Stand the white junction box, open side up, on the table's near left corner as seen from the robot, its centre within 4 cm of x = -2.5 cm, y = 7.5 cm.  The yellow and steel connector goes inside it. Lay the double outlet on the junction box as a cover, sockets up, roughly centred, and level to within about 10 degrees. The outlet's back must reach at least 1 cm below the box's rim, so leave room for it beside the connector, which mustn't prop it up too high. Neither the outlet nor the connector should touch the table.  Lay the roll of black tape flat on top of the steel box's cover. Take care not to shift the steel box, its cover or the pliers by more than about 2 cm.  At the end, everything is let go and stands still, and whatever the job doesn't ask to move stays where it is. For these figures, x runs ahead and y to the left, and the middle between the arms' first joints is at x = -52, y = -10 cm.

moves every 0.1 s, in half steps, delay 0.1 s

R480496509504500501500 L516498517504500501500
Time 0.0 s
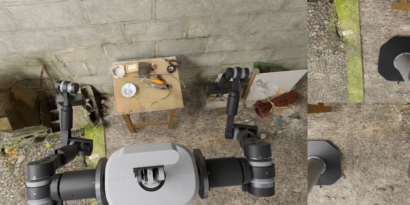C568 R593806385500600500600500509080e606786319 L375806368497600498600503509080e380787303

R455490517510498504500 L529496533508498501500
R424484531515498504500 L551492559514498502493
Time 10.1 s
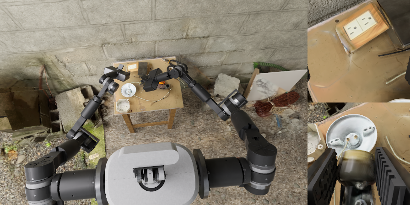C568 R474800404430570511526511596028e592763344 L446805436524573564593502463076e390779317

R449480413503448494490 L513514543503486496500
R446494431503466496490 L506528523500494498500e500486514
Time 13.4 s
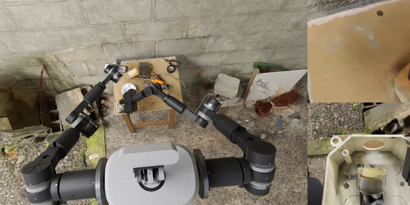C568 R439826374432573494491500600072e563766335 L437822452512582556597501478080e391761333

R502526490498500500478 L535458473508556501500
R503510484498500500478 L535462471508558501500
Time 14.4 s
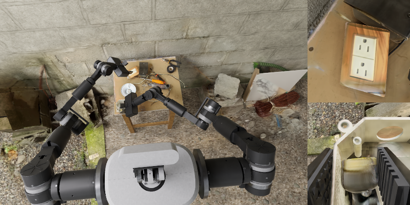C568 R440830371432573494491500600030e564768332 L452812442548578540557507418080e379755336

hold
hold
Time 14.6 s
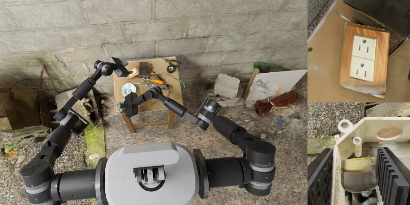C568 R440830371432573494491500600030e564768332 L452812442548578540557507418080e380755336

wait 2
R500500500500500500514 L509518506502506498500
R500500500500500500510 L519536511505510495500
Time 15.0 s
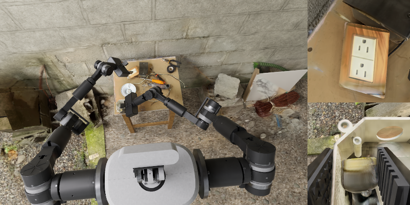C568 R440830371432573494491500600034e564769332 L453813443549578540556507418080e380755336

R500476502 L526554514505512493500
R499454504 L532564517506514491500
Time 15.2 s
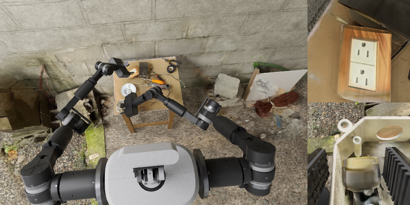C568 R440830370432573494491500600041e564768333 L455818444552576540552509415080e384755336

R512438512 L524556512501508494500
R525434518 L517542505499502496500
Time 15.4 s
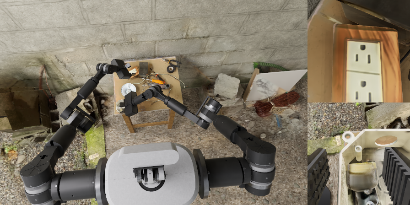C568 R440825371432573494491501600041e565767334 L457825446556574539548509413080e390753338

R559438536502502500507 L510530502
R586442548502504500507 L504526501
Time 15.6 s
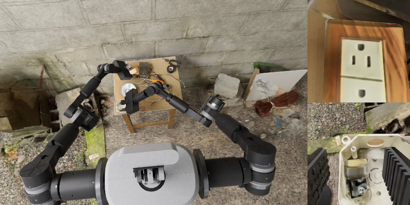C568 R444818373432573494491501600043e570766337 L458829446557573538548509413080e394751339

R603462565502516500508 L504512501500500500475
R607472576502528500506 L504500501500500500475
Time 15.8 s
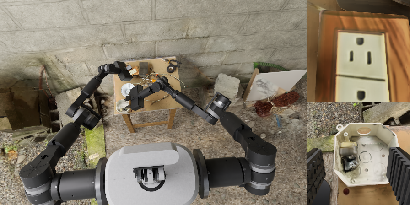C568 R455811379432573497496500600051e581766340 L458832446557573538548508413069e397750340

R609488580502538500507 L502498500500500500487
R608498586502546500505e582528479 L500500500500500500487
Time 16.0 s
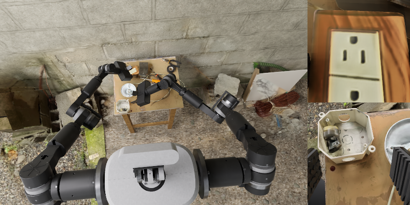C568 R466809388432573507511500599056e590767340 L459831446557573538548508413069e397750340

R608502584502548500506e571532471 L500500500500500500487
R605502579502548502500
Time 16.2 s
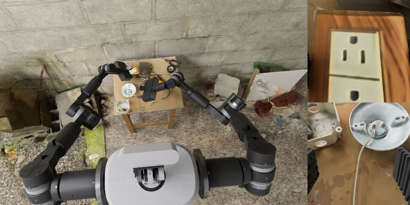C568 R477809397434572520529500596060e598770338 L459831446557573538548508413069e397750340

R605504579502548502506
R605504581502548500500
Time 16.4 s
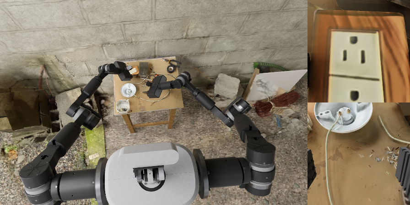C568 R488809406438572532546500589064e604771336 L459831446557573538548508413069e397750340

R603502579502548500506
R601500579502548502500 Le495492505
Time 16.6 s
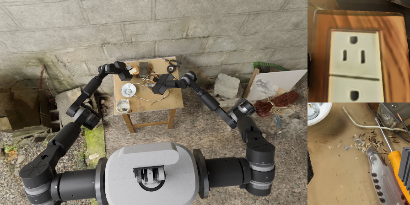C568 R498809414445571543561500579069e608773334 L459831446557573538548508413069e397749340

R601502579502548502506e512522476 Le493490505
R601502579502548502500e499522478 L496502499
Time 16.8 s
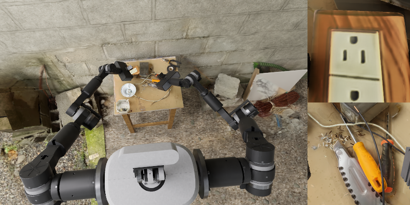C568 R509809423453570553575499567073e610774332 L460831446557573538547508412069e397749340

R596502574500548502505
R592502573502546502500
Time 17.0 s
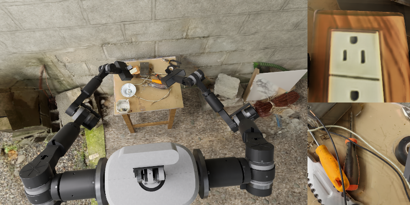C568 R517809429460570559583500556075e610776330 L460831446557573538548509412069e396749340

R566508559502534502500
R544516541500522500500
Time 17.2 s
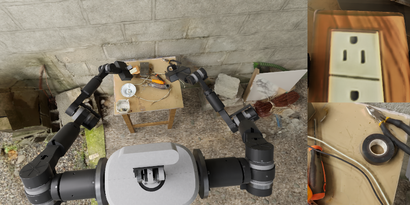C568 R527809437470569566591500542078e609776330 L459831446557573538548509412069e396749340

R518520525500510500500
R500526512
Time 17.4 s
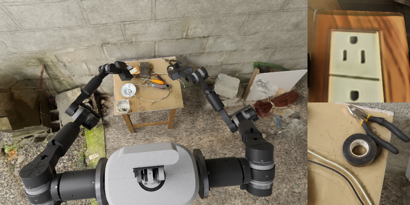C568 R532812441475569568594500535078e608777330 L459831446557573538547509412069e396749340

R495516505
R498506500
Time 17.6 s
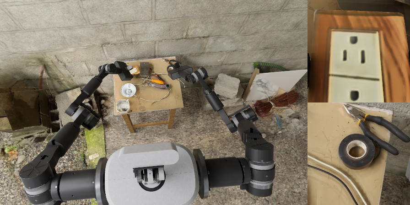C568 R532814442475569567594500535078e607777330 L459831446557573538548508412069e396749340

hold
hold
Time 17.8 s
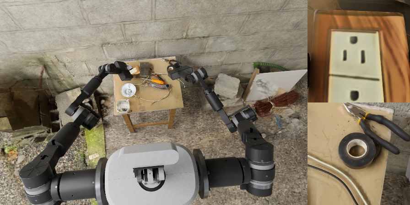C568 R532814442475570567594500535078e606777330 L459831446557573538548508412069e396749340

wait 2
R493514517500512500500 L488492500
R486528534500522500500 L478482501
R471540544500530502500 L474462496
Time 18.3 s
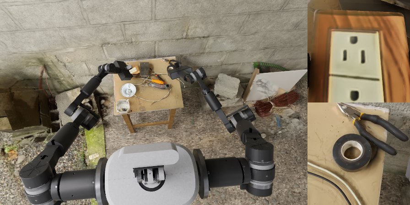C568 R532817445480569569596499529078e603777330 L458829447558572538548508413069e394749340

R467548554500536502500 L481442491
R466550535498524502500 L481440479502504502490
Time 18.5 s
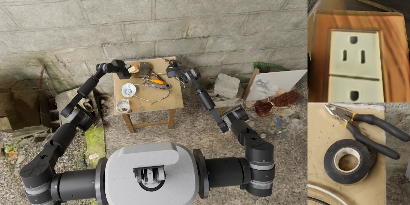C568 R531822450489569571599499516078e593777331 L457824446558572538548507413069e388751339

R473548516498512502500 L481440467502508502490
R489542506 L477460440500518502490
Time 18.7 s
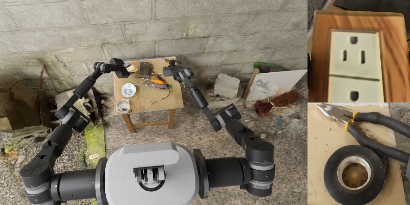C568 R528827453494569572600499509078e585776332 L456817443558572537547508412069e381752337

R494534499 L475476417500524502490
R498518498500500500462 L474488397498528502490
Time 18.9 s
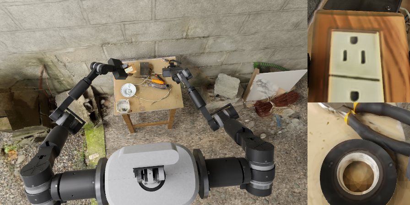C568 R527831454495570572600499508078e582776332 L454813436560573533540508409069e373754335

R498506498500500500462 L474494384497534504490e432532455
R498500500500500500478 L472498382497534504490e440530454
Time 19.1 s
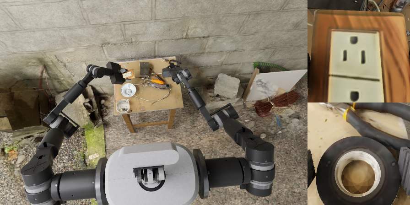C568 R527832454495569572600499508060e582775332 L452812424563574524528508404069e365756331

R498500500500500502484 L476496381498532502490
R498500500500500502484 L472496380497534504490
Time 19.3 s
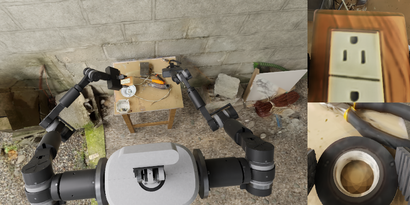C568 R527832454495569572600499508057e582776332 L449811409565575514513507401069e358759325

R500500500500500500484 L472496380497534504490
L476500395498530502490
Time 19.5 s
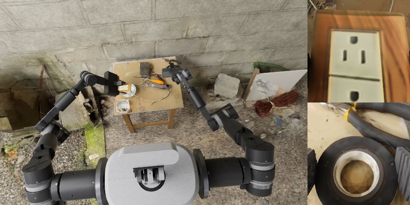C568 R527832454495569572600500508057e582776332 L447810399565575507503506400069e353760323

L479504405498526502490e469518465
L486520433500518502490e487524470
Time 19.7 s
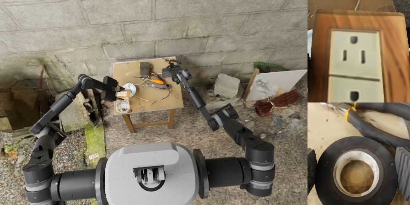C568 R527832454495569572600500508057e582776332 L445810388565576499492505400069e349761319

L495536457500510500490
L498538475
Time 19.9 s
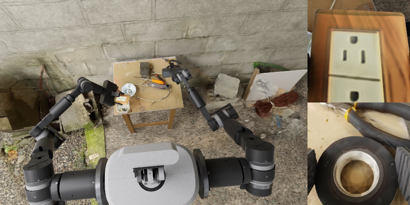C568 R527832454495569572600500508057e582776332 L444812382565576495486505401069e347763316

L500534488
L501526492
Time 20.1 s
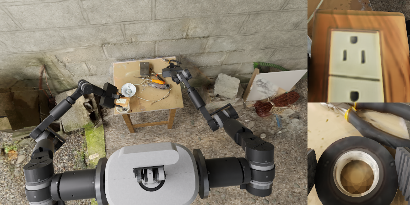C568 R527832454495569572600500508057e582776332 L444817380565576494485505401069e347765314

L501518494
L501510496
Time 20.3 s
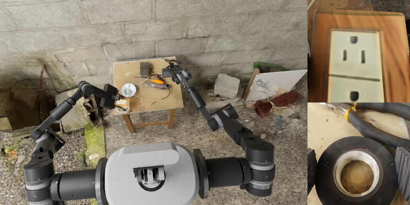C568 R527832454495569572600500508057e582776332 L444819379565576494485505401069e347766314

hold
hold
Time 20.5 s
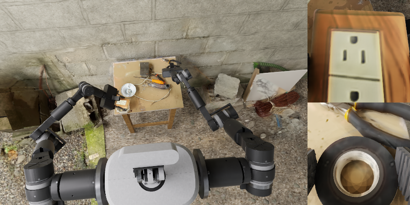C568 R527832454495569572600500508057e582776332 L444819379565576494485505401069e347766313

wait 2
R500478500 L502510502500498500490
R500458498 L505520505
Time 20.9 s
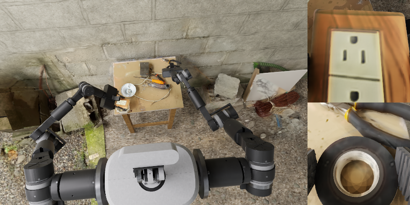C568 R527832454495569572600500508057e582776332 L444820379565576494485505401069e347766313

R494436497 L504516503
R488424496500498500490 L502508500
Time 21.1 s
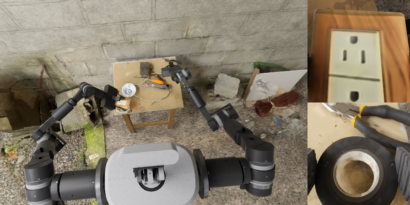C568 R525827453494570571600501507057e582775332 L444822380565576495486505401069e348767313

R470434499502492500490 L500506500
R452450498502486500490 L500506500
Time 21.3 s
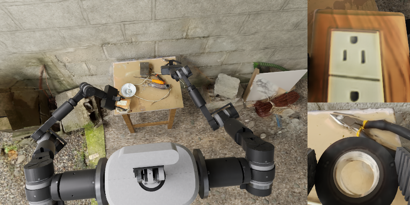C568 R524819453493570571600501509057e582775333 L444822380565576495486505401069e348767313

R422470494500480500490 L500506500
R398482494500476500490 L502508498
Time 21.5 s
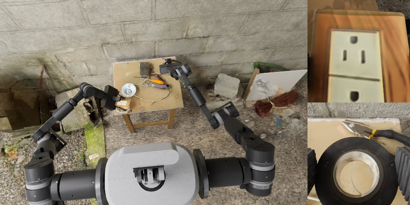C568 R519816452490570571599500515057e581773334 L444823380565576495486505401069e348767313

R382488491500472500490 L502508500
R378488491500470500490 L500506500
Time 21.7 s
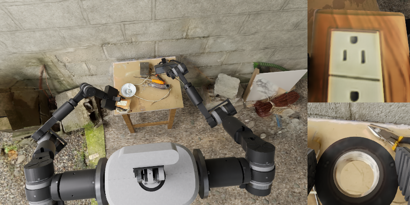C568 R508814452483570569597500524057e577770336 L444824380565576495486505401069e349768313

R384490492500472502490 L500504500
R390490493500476502490e439462513 L500504500
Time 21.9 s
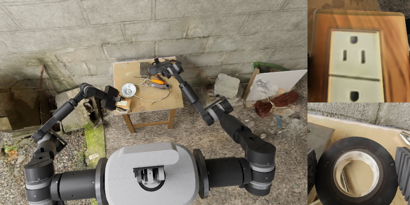C568 R496814451476570567594500535057e572767338 L444824380565576495486505401069e349768313

R415502497500482500490e446466510 L500502500500500502514
R436512498500488500490 L500500498500500502512
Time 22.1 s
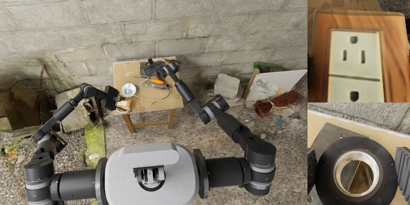C568 R484814450469570565590500544057e565762339 L444825380564576495486505401075e349768313

R461526502 L502500500500500500505
R473532504
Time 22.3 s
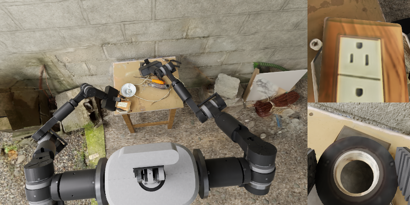C568 R480817451468570564589500546057e562760340 L444825380564577495486505401080e349768313

R486528502 L500496500
R494520499 L500490498
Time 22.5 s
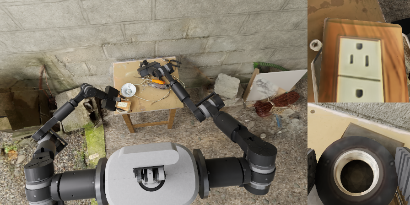C568 R478820451467570564589500546057e559758340 L444825380564577494486505401080e349768313

R498510500500500502522 L500484500
R500504500500500500522 L500480500
